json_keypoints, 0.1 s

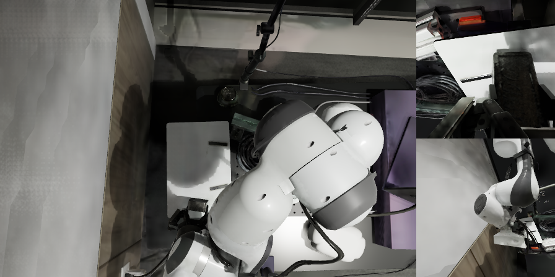R 335 134 122, -11 -58 -81, 99 -13 -4, 50. Camera 307 88 1312, 0 -13 -99, -100 -2 0
{"arm": {"points": [348.7, 203.7, 219.1, 300.8, 138.7, 123.6, 370.2, 129.6, 120.7]}}

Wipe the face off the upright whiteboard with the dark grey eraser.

{"arm": {"points": [346.4, 204.3, 218.6, 318.7, 137.7, 121.6, 348.1, 133.8, 120.4]}}
